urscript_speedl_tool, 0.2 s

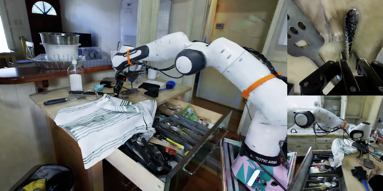R -162 428 1044, -20 98 5, -21 1 -98, 20. Camera 442, 2 37 93, 100 -6 0

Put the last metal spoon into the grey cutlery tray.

speedl(in_tool([0.000, 0.000, 0.000, 0.00, 0.00, 0.00]), a=5)
rq_move(196)
